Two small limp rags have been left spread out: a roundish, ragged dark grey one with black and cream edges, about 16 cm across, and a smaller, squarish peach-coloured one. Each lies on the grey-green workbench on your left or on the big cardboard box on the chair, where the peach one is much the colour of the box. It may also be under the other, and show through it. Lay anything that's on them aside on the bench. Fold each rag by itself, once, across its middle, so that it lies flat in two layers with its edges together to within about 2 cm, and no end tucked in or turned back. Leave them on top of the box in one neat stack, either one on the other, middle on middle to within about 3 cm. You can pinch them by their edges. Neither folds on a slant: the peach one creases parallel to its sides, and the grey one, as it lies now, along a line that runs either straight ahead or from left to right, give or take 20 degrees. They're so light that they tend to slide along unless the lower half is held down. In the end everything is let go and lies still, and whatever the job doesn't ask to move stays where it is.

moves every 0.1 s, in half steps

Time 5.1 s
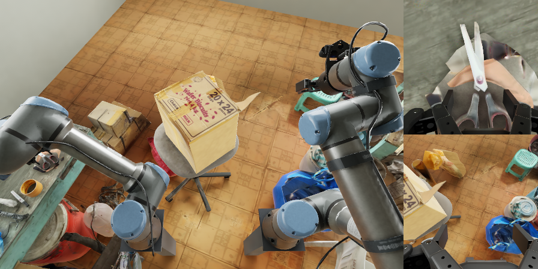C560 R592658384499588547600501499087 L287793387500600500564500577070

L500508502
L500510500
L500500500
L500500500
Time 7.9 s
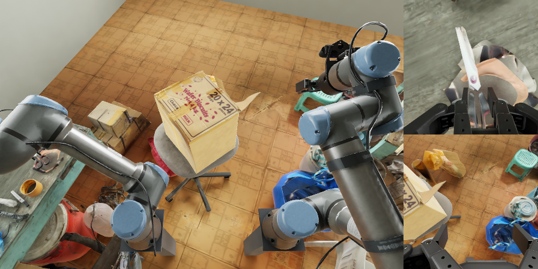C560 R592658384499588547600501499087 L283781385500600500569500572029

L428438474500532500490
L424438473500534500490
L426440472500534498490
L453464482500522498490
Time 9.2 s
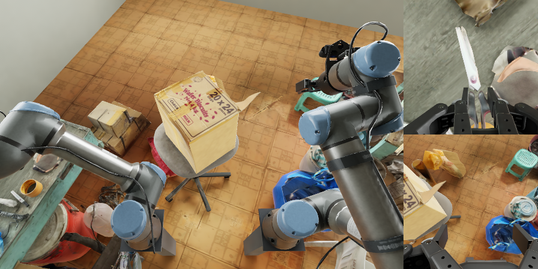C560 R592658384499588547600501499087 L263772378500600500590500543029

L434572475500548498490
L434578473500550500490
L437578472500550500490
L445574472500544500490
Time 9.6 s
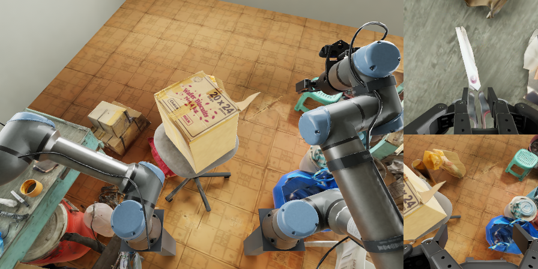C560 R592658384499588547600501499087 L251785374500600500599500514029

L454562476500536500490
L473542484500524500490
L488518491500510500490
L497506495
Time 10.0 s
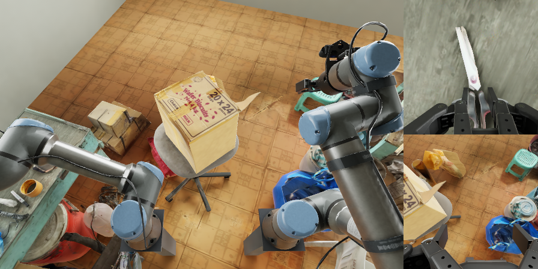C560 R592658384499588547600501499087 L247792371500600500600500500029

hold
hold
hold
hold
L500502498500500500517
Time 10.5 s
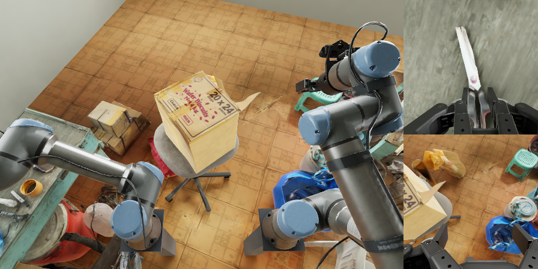C560 R592658384499588547600501499087 L246792371500600500600500500029

L500500500500500500517
L500500500500500500517
L500498500500500500510
L500494500
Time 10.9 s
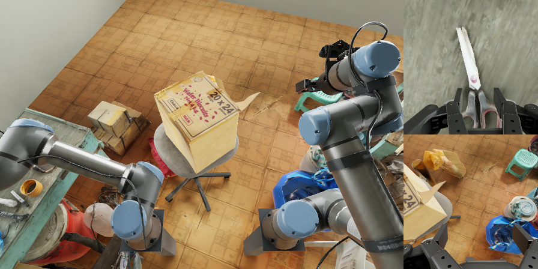C560 R592658384499588547600501499087 L246792371500600500600500500046

L500488500
L500454500
L498422500
L498416500500500500484
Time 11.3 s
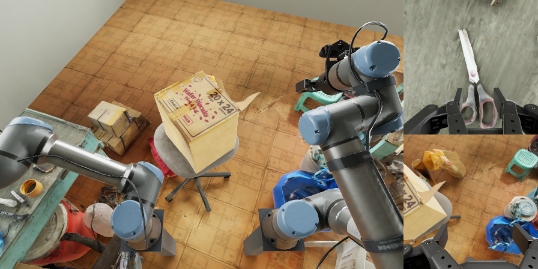C560 R592658384499588547600501499087 L246785371501600500600499500046

L500432500500500500484
L498460502502500502486
L498478502
hold
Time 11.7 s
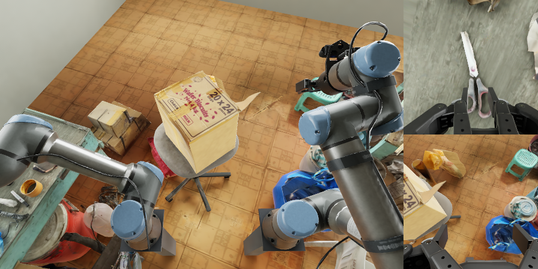C560 R592658384499588547600501499087 L246777371500600500600500500030

L500496500
L500496500
hold
L527498526
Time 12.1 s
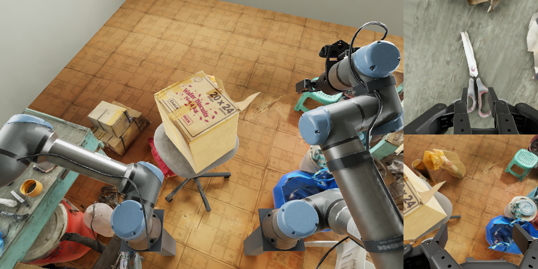C560 R592658384499588547600501499087 L247777371500600500600500500030

L593500582
L658502629500498500500
L655502616
L585500559
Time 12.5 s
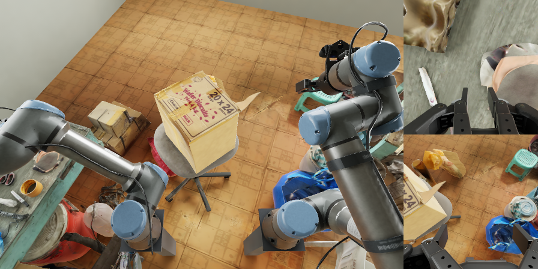C560 R592658384499588547600501499087 L270777389500600500600500501030

L523500515
hold
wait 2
L500526502
L495574503
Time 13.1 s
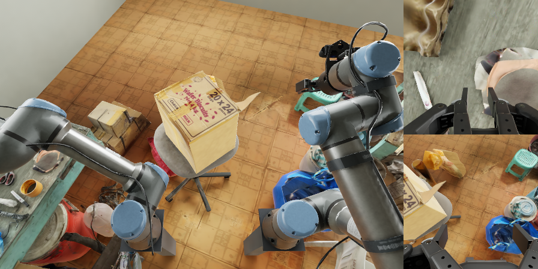C560 R592658384499588547600501499087 L271780390500600500600500501030

L495596503
L498564502
L502520500
hold
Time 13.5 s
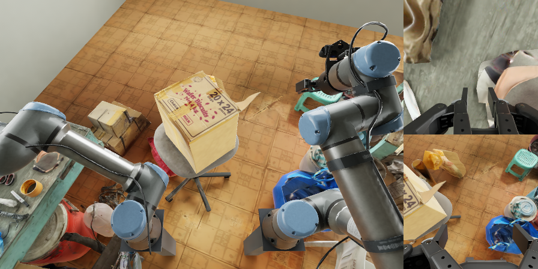C560 R592658384499588547600501499087 L270790390500600500600500501030

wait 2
L500504502
L500504502
L500506500
L502508500
L502510500
L502512498
L502510498
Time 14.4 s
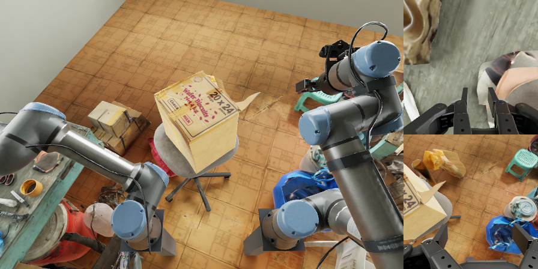C560 R592658384499588547600501499087 L270791391499600500600501501030

L502510500
L502510500
L502510500
L500508500
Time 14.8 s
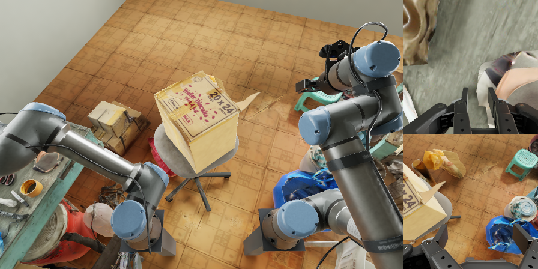C560 R592658384499588547600501499087 L270792391500600500600500501030

L500508500
L500510500
L500500500
hold
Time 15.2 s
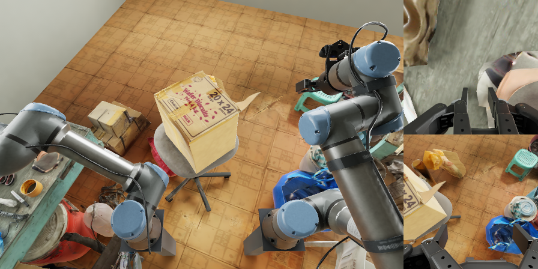C560 R592658384499588547600501499087 L270792391500600500600500501030

hold
hold
L500494500500500500488
L500488500500500500488
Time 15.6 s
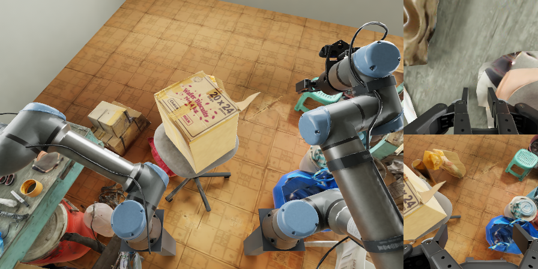C560 R592658384499588547600501499087 L270792391500600500600500501023

L500490500500500500471
L500494500500500500482
L500500500500500500484
L500500500500500500492
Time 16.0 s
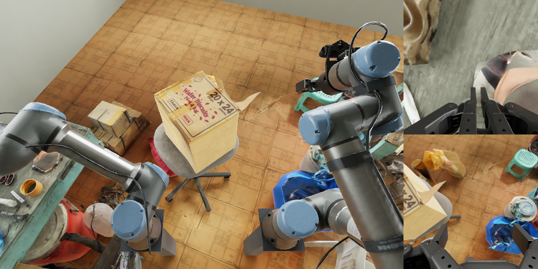C560 R592658384499588547600501499087 L270791391500600500600500501008

L500500500500500500492
L500500500500500500492
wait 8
L506474499499500516492
L514448501499498533492
L531430501499498543492
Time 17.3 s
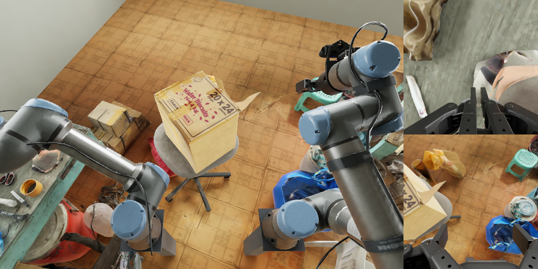C560 R592658384499588547600501499087 L272785390487599500599513502008

L540432503499500543492
L541452501499500533492
L533470501501500525492
L527484500501500516492
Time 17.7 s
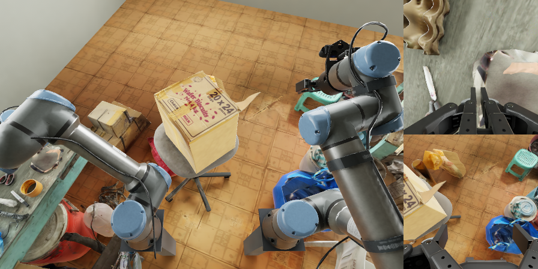C560 R592658384499588547600501499087 L278777391469595499595531502008

L528484502501500516492
L528482502499500516492
L520488500499500512492
L522492501500500510492
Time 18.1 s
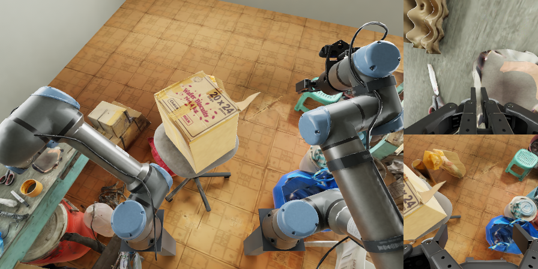C560 R592658384499588547600501499087 L283774391459591499591541502008

L526496502500500510492
L532496503499500512492
L533496501499500514492
L531496501501500513492
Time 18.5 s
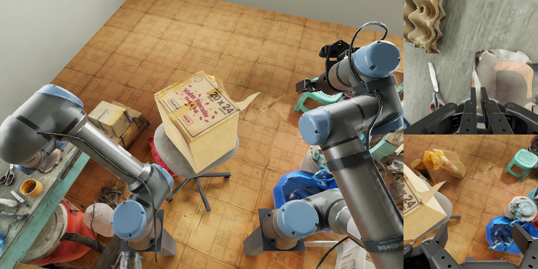C560 R592658384499588547600501499087 L288773391453588499588547501008

L533496501501500513492
L531496501499500512492
L533502501499500514492
L531508501499500512492
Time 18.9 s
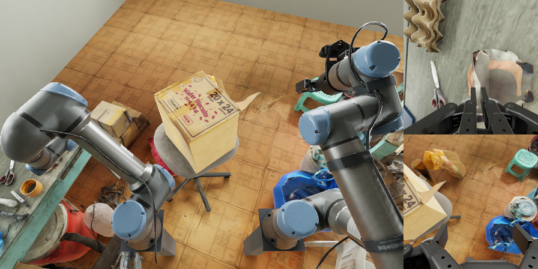C560 R592658384499588547600501499087 L293773391446584499584554501008

L529516500501500513492
L529520500499500512492
L531520501499500512492
L531520501499500512492
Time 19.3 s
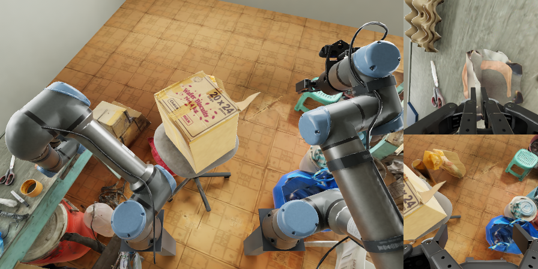C560 R592658384499588547600501499087 L299775391439579499579561502008

L529518500500500510492
L518514500498500508492
L515516499499500506492
L513520499501500506492
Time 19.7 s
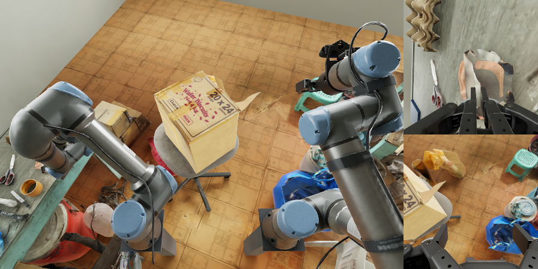C560 R592658384499588547600501499087 L302777391435576499576565501008

L515524499501500506492
L514520501499500506492
L512520501499500506492
L513518499
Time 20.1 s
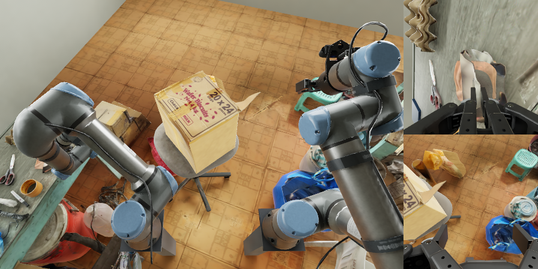C560 R592658384499588547600501499087 L304780391431573499573569501008

L511518498501500504492
L510514500499500504492
L508514500499500506492
L508512500
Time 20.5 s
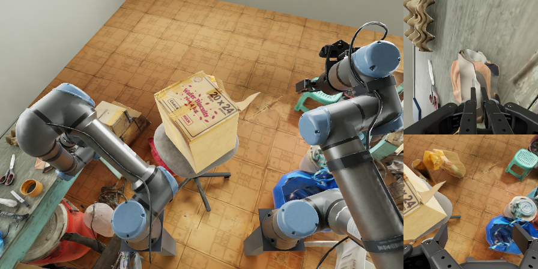C560 R592658384499588547600501499087 L306783391429571498571571501008

L506512499
L506512499500500502492
L506512499
L506508499
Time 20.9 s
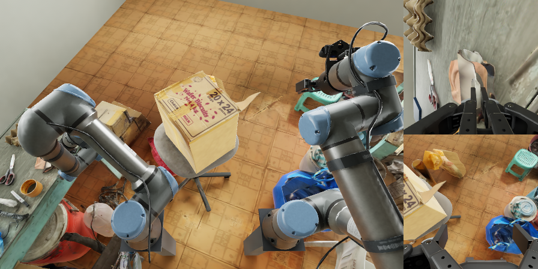C560 R592658384499588547600501499087 L307784391428570498570572501008

L504506501500500502519
L502504498500500500519
L500504500500500500519
L500502500500500500508
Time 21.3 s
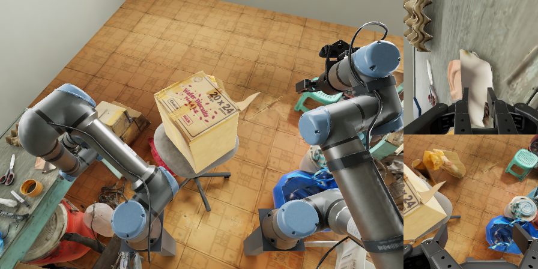C560 R592658384499588547600501499087 L307784391428570498570572501027

hold
hold
hold
hold
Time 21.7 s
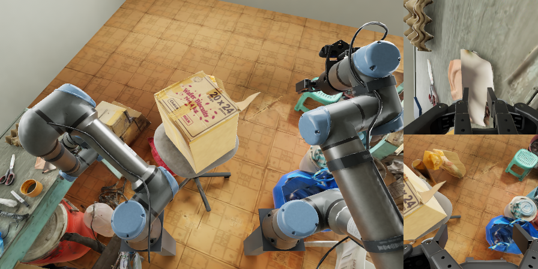C560 R592658384499588547600501499087 L307784391428569498569572501027

hold
hold
hold
L500500500501500484500
L502498500501500469500
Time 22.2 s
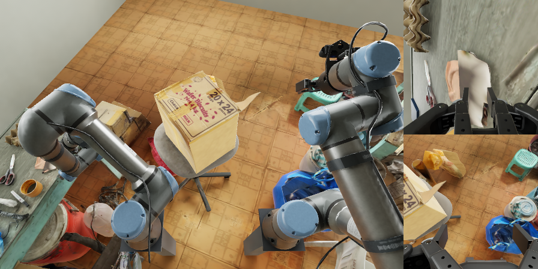C560 R592658384499588547600501499087 L307785391429571498571571501027

L500492498501500459500
L502492498501500459500
L498490498503500460500
L500490498503500460500
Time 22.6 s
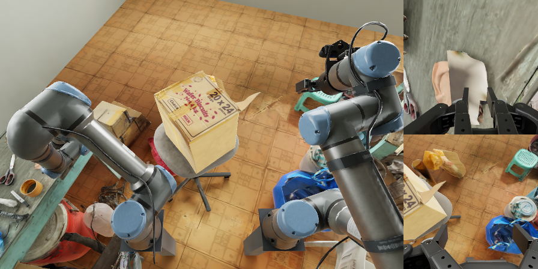C560 R592658384499588547600501499087 L308784391454589499589546501027

L498490498501500459500
L500492500501500459500
L500490500501498459500
L500490498501498459500
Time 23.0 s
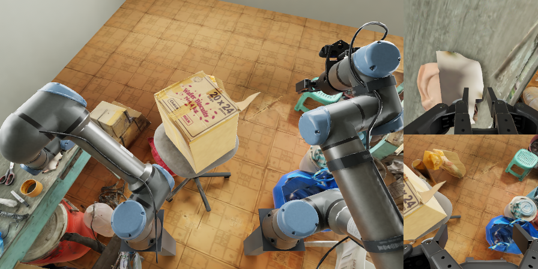C560 R592658384499588547600501499087 L309784391479598499598521501027

L498490498501500459500
L498490500503500460500
L500494500502500474500
L500498498501498488500
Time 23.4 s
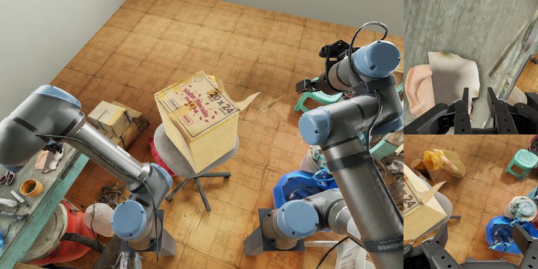C560 R592658384499588547600501499087 L309782391500600500600500502027

hold
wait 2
L496506499
L496512499
L498518502
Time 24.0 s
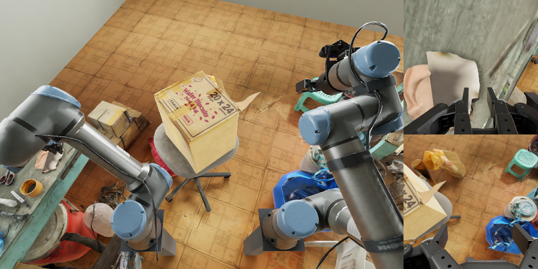C560 R592658384499588547600501499087 L309784391500600500600500502027

L498516502500498502500
L498514502
L498512502
L500510502
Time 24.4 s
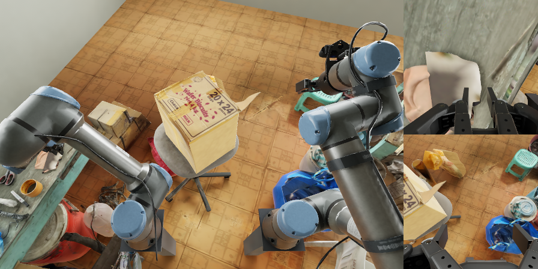C560 R592658384499588547600501499087 L308786391500600500600500503027

L500510502500498500494
L500508502500498500494
L500508502500498500495
L500506502
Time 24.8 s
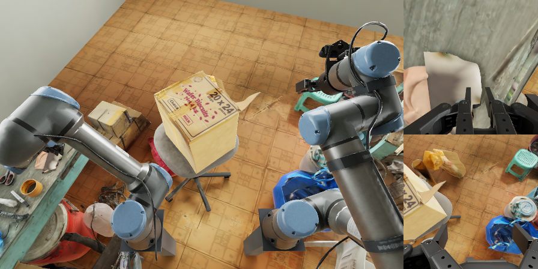C560 R592658384499588547600501499087 L308788391500600500600500504021

L500506502
L500506502
L500508502
L499506504
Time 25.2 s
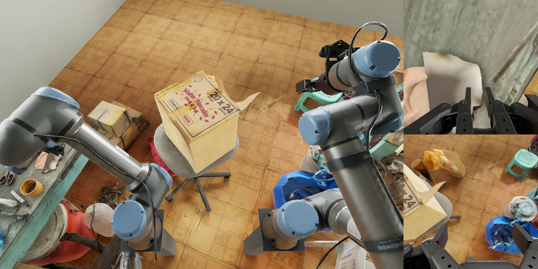C560 R592658384499588547600501499087 L308789392500600500600500504021

L499506504
L500504502
L500506502
L500506502500498500500
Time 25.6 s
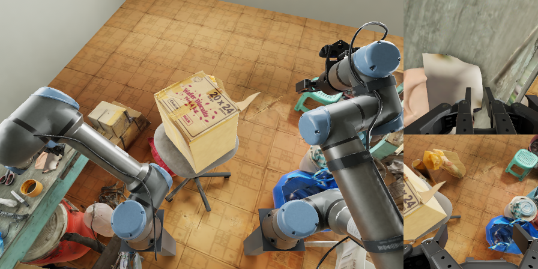C560 R592658384499588547600501499087 L308790392500600500600500504021

L500506502
L500506502
L502506502
L502506500
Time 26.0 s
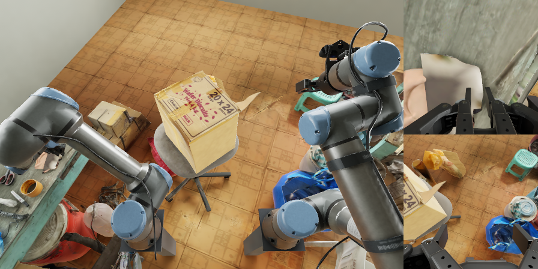C560 R592658384499588547600501499087 L308791392500600500600500505021

L502504500
L502504500
L502504500
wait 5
L502502500500500500479
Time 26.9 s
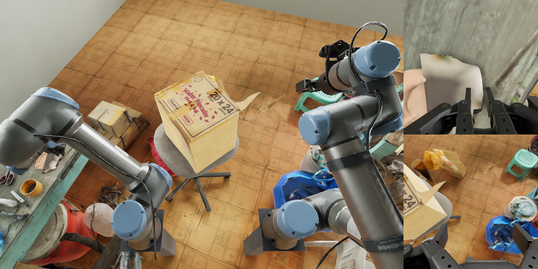C560 R592658384499588547600501499087 L308791392500600500600500505020

L502502500500500500479
L504502501500500500481
L506498499500500498488
L504500499500500500490
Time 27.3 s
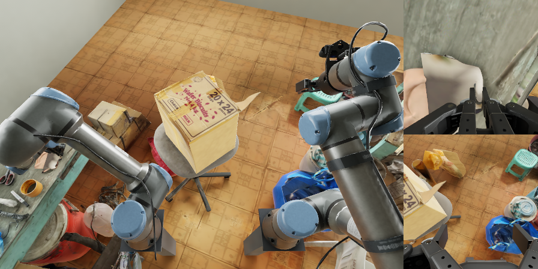C560 R592658384499588547600501499087 L308790392499600500600501505011

L504500499500500498490
L502500498500500500490
hold
hold
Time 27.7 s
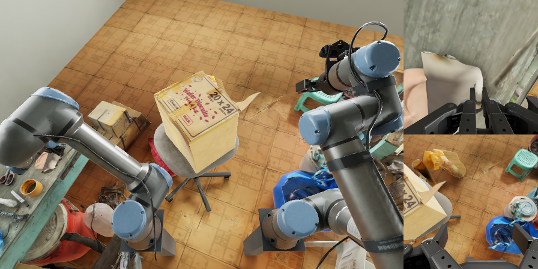C560 R592658384499588547600501499087 L308790392500600500600500505010

hold
hold
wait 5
L494466499
L488434499
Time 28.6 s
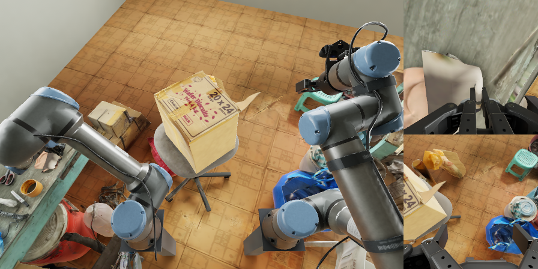C560 R592658384499588547600501499087 L308788392500600500600500505009

L486408499
L492408500
L523412505
L549418511
